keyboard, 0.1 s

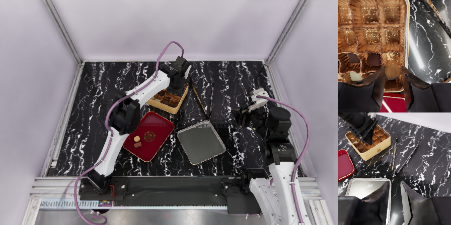R 263 691 432, -41 25 88, 91 0 42, 22. L 37 851 626, 20 88 43, 91 -1 -42, 27. Camera 938, 0 86 52, 100 0 0

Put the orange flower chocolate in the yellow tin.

R> x1 L> f4 x7
